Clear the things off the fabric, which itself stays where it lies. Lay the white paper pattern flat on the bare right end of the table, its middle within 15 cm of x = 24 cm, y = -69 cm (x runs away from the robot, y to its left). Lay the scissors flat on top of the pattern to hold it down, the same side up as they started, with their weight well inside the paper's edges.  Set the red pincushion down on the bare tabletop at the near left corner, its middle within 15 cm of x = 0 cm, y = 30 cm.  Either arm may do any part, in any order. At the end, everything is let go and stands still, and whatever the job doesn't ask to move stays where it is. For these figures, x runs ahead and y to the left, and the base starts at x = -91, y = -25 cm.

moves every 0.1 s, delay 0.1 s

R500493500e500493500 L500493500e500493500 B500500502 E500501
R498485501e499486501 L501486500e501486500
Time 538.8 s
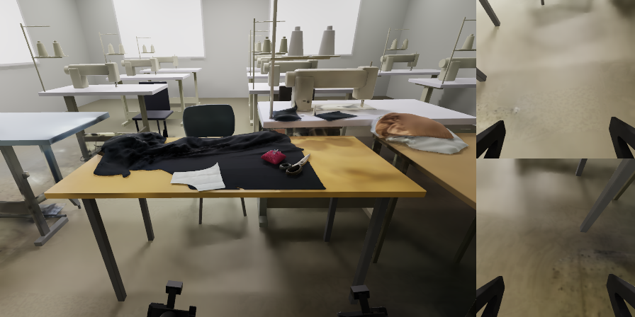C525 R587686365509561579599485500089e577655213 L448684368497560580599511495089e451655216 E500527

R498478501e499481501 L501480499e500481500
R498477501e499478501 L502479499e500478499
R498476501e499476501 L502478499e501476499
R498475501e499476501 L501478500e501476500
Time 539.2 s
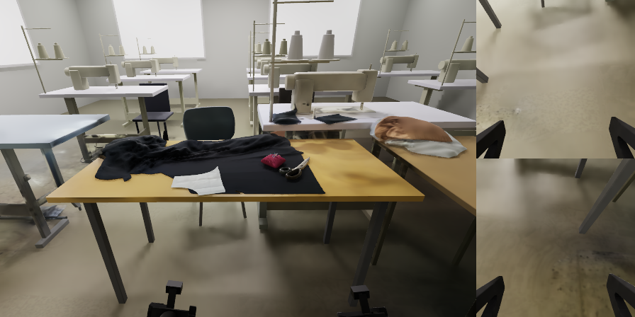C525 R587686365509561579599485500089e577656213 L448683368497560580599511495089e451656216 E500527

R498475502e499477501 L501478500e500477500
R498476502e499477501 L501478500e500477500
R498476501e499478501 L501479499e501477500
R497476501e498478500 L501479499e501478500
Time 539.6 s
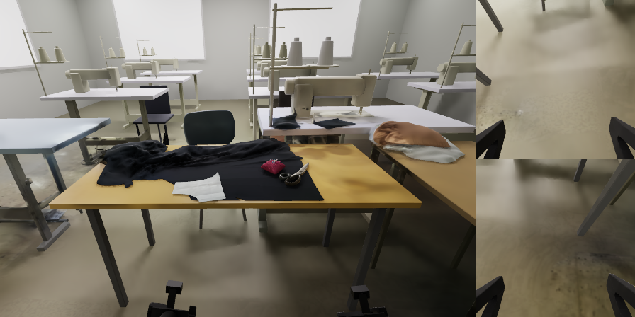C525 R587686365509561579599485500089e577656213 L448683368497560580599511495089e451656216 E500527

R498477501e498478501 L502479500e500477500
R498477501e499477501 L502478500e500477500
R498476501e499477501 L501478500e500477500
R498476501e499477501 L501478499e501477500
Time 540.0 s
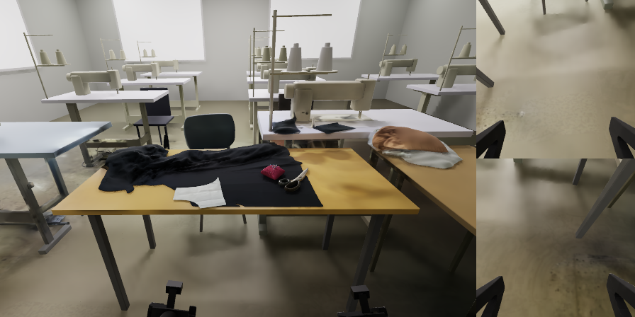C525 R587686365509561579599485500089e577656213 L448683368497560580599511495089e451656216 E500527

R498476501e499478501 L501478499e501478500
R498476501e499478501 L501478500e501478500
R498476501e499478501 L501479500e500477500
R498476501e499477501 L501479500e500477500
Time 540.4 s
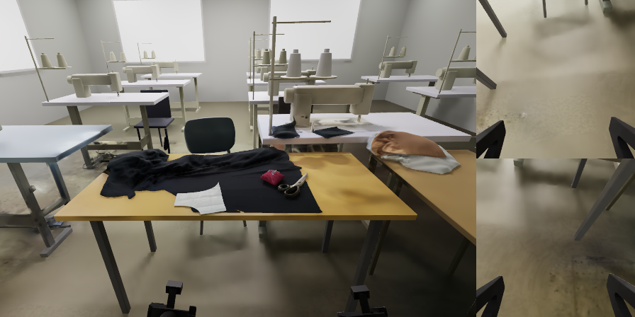C525 R587686365509561579599485500089e577656213 L448683368497560580599511495089e451656216 E500527

R498476501e499477501 L501478499e500477499
R499476501e499477501 L501478499e500477499
R499477501e499477501 L501478499e501477500
R499477500e500478500 L501478500e501478500
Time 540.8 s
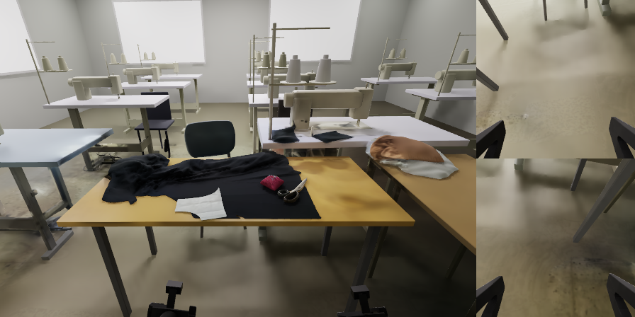C525 R587686365509561579599485500089e577656213 L448683368497560580599511495089e451656216 E500527

R500477501e500478500 L501479500e501478500
R500478500e500478500 L501479500e500478500
R500477500e500477500 L502478499e500477499
R500477500e500477500 L501478499e500477499
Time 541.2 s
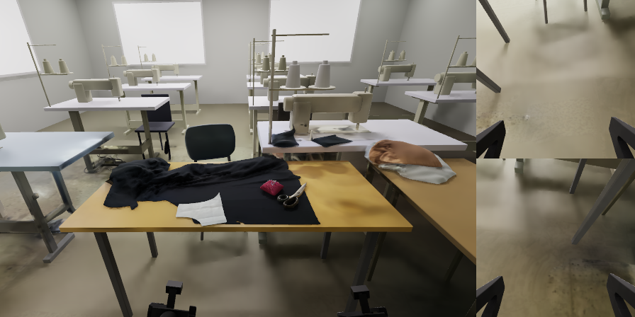C525 R587686365509561579599485500089e577656213 L448683368497560580599511495089e451656216 E500527

R499477500e500477500 L501478499e501477500
R499477501e499477500 L501478500e501477500
R500477500e500477500 L501478500e501477500
R500477500e500478500 L501478500e500478500
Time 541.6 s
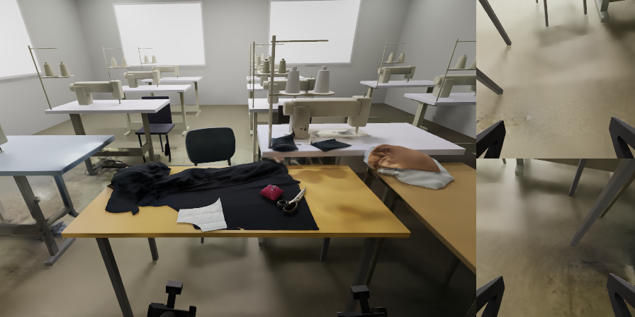C525 R587686365509561579599485500089e577656213 L448683368497560580599511495089e451656216 E500527

R500477500e500478500 L502479499e500478499
R500477501e500478500 L502479499e500478499
R500478500e500477500 L501478499e501477500
R500478500e500477500 L501478500e501477500
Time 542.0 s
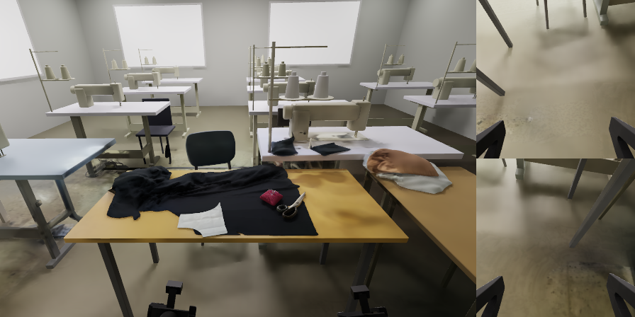C525 R587686365509561579599485500089e577656213 L448683368497560580599511495089e451656216 E500527

R499477500e500477500 L501478500e500477500
R500477500e500477500 L501478500e500477500
R500477500e500478500 L501478499e500478500
R500477501e500478500 L501478499e501478499
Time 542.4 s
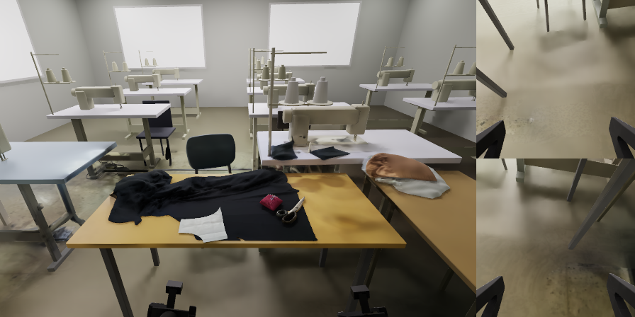C525 R587686365509561579599485500089e577656213 L448683368497560580599511495089e451656216 E500527

R500477500e500477500 L501479500e501478500
R500477500e500477500 L501479500e500477500
R499477500e499477500 L501478500e500477500
R499477500e499477500 L501479499e501477499
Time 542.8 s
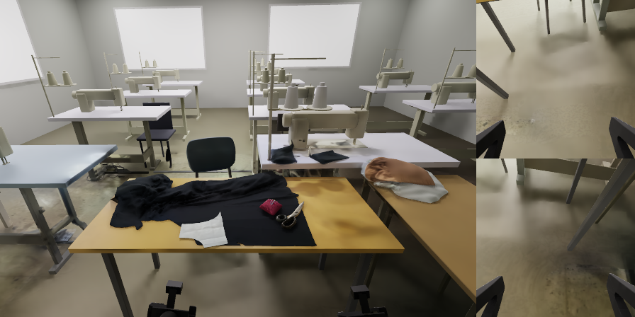C525 R587686365509561579599485500089e577656213 L448683368497560580599511495089e451656216 E500527

R500478500e500477500 L501478499e501477499
R500477500e500477500 L501479499e500478499
R500477500e500478500 L502478500e500478500
R500478500e500478500 L502478500e500478500
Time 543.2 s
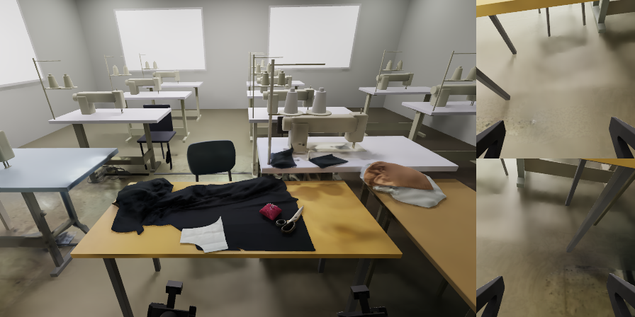C525 R587686365509561579599485500089e577656213 L448683368497560580599511495089e451656216 E500527

R500478500e500477500 L501478500e501477500
R500477500e500477500 L501479499e501477499
R499477500e500477500 L501478499e500477499
R499477500e500478500 L501478499e500478500
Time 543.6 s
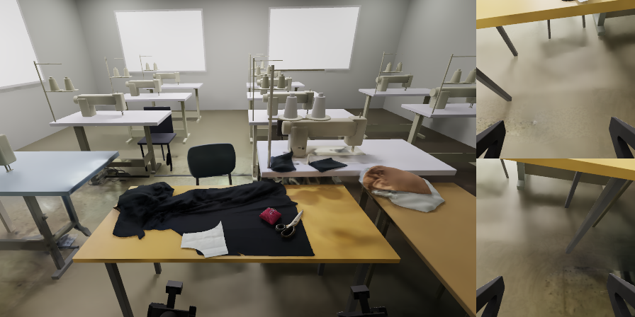C525 R587686365509561579599485500089e577656213 L448683368497560580599511495089e451656216 E500527

R500477500e500478500 L501478500e500478500
R500477501e500477500 L501479500e501477500
R500477501e500477501 L500478500e501477500
R500477500e500477500 L501478499e500477499
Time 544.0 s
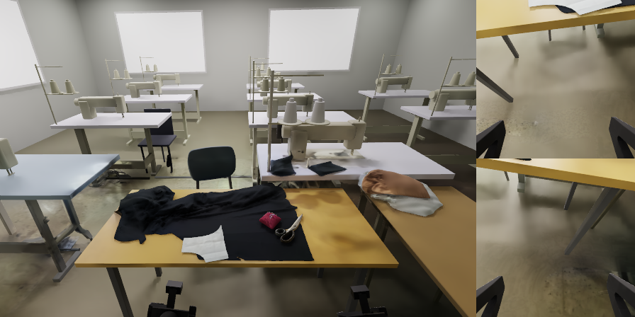C525 R587686365509561579599485500089e577656213 L448683368497560580599511495089e451656216 E500527

R500478500e500478500 L502479499e500478499
R500477500e500478500 L501479499e500478500
R500477500e500477500 L500478500e500477500
R499484500e499483500 L501484500e501483500
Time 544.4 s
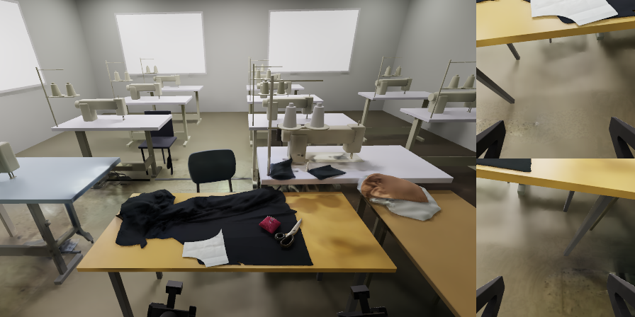C525 R587686365509561579599485500089e577656213 L448683368497560580599511495089e451656216 E500527

R499491500e499490500 L501491500e501490500
R500496500e500496500 L501497499e500496499
R500498500e500497500 Le500497499
Re500498500 Le501498499
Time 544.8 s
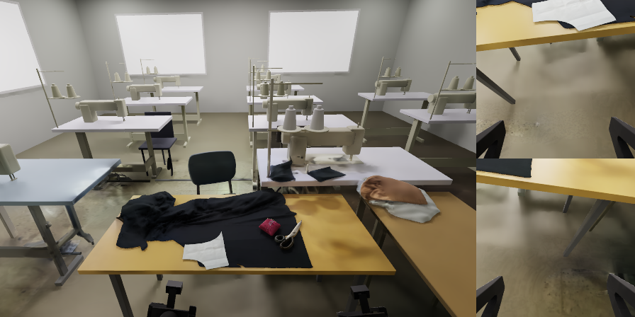C525 R587686365509561579599485500089e577656213 L448683368497559580599511495089e451656216 E500530

Re500498500 Le500498500
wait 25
E500657
E500657
E500611
E500537
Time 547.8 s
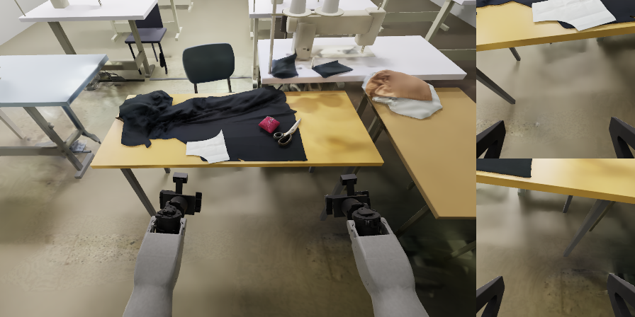C552 R587679363509561579599485501089e577650212 L448677366497559580599511495089e451650214 E500552

hold
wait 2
B505498500
B509496500
B514494500
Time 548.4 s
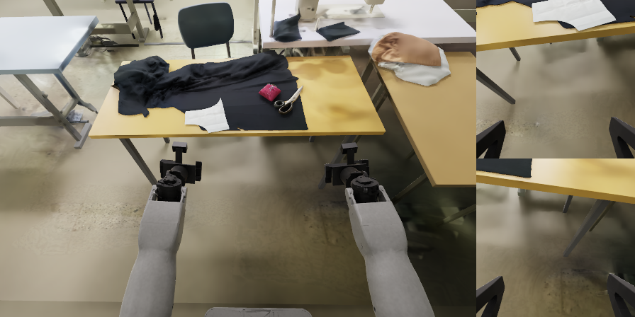C556 R586678363509561579599485501089e578649212 L447676366497559580599511496089e451649214 E500558

B517493500
B518492500
B519492500
B519492500
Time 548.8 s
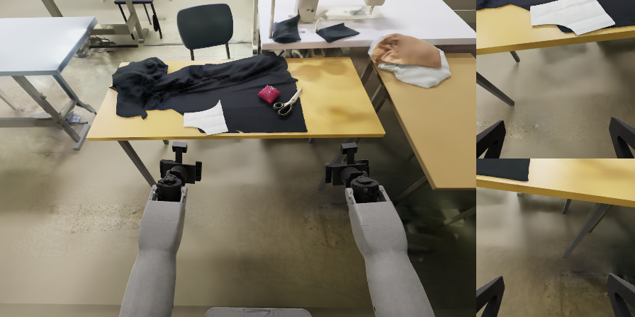C556 R586678363509561579599485501089e578649212 L447676366497559580599511496089e451649214 E500558

B519492500
B518492500
B518492500
B518492500
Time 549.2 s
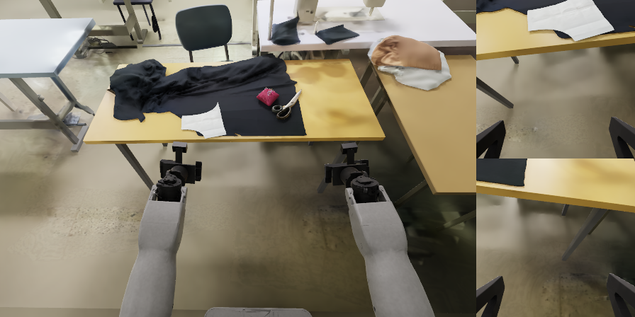C556 R586678363509561579599485501089e578649212 L447676366497559580599511496089e451649214 E500558

B518492500
B518491500
B519491500
B519491500
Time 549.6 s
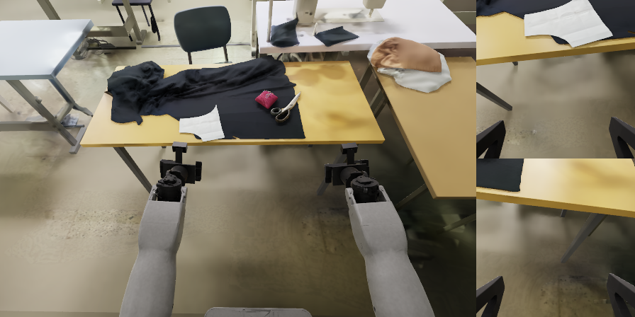C556 R586678363509561579599485501089e578649212 L447676366497559580599511496089e451649214 E500558

B519492500
B519492500
B518492500
B518492500
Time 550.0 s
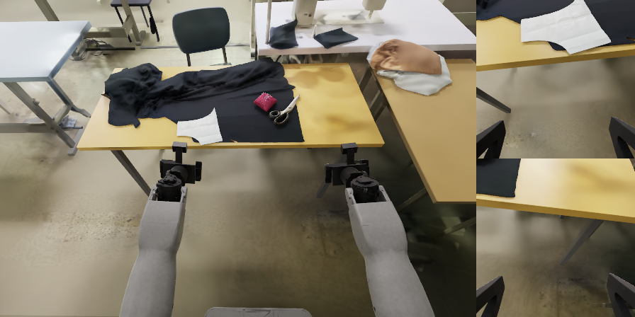C556 R586678363509561579599485501089e578649212 L447676366497559580599511496089e451649214 E500558

B518492500
B518492500
B518492500
R500498500 B518491500
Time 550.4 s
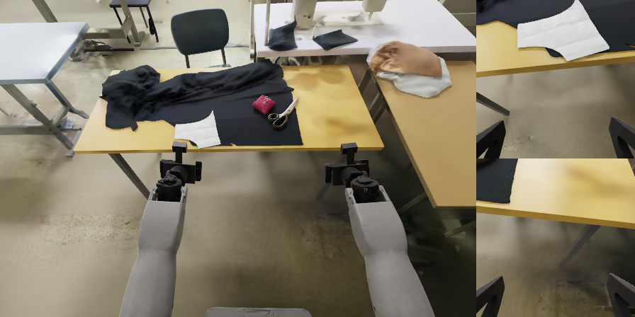C556 R586678363509561579599485501089e578649212 L447676366497559580599511496089e451649214 E500558

B519491500
B519491500
B519492500
B519492500
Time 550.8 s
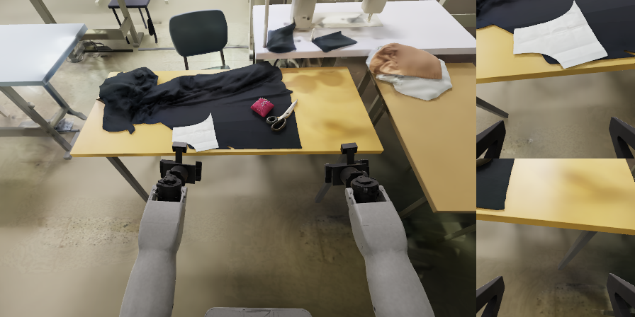C556 R586678363509561579599485501089e578649212 L447676366497559580599511496089e451649214 E500558

B518492500
B518492500
B518492500
B518492500
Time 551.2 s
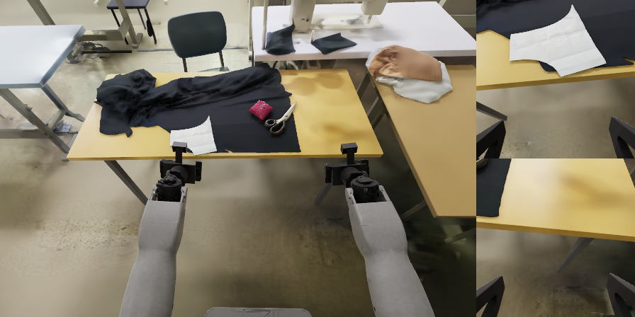C556 R586678363509561579599485501089e578649212 L447676366497559580599511496089e451649214 E500558

B518492500
B519491500
B519491500
B519491500
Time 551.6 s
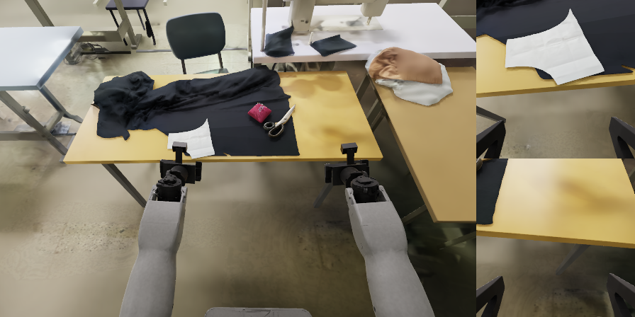C556 R586678363509561579599485501089e578649212 L447676366497559580599511496089e451649214 E500558

B519492500
B518492500
B518492500
B518492500
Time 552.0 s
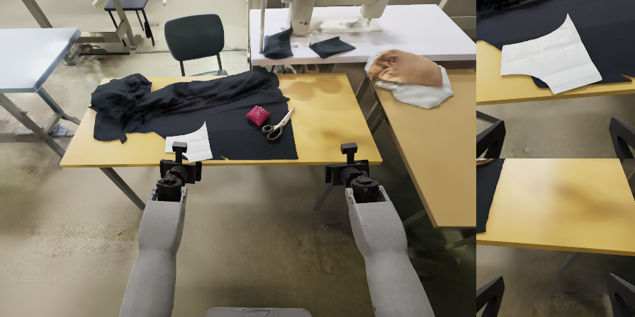C556 R586678363509561579599485501089e578649212 L447676366497559580599511496089e451649214 E500558

B518492500
B518492500
B518492500
B518491500
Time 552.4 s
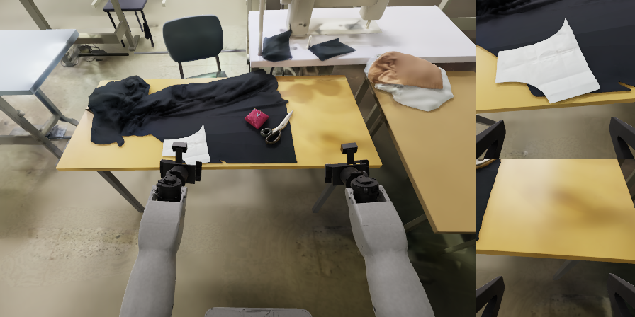C556 R586678363509561579599485501089e578649212 L447676366497559580599511496089e451649214 E500558

B519491500
B519491500
B519492500
B519492500
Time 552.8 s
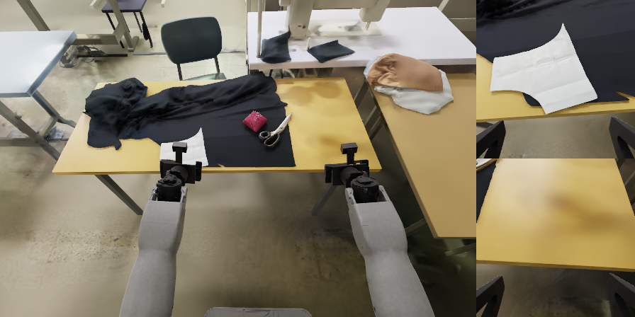C556 R586678363509561579599485501089e578649212 L447676366497559580599511496089e451649214 E500558

B518492500
B518492500
B518492500
B518492500
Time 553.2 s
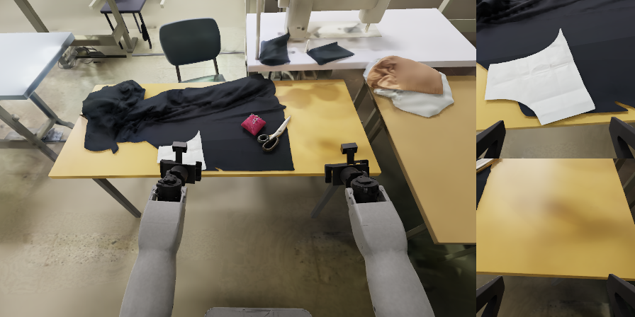C556 R586678363509561579599485501089e578649212 L447676366497559580599511496089e451649214 E500558

B518492500
B519492500
B519491500
B519491500
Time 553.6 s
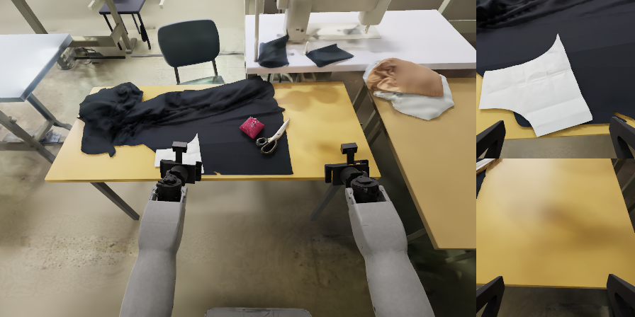C556 R586678363509561579599485501089e578649212 L447676366497559580599511496089e451649214 E500558

B519491500
B518492500
B518492500
B518492500
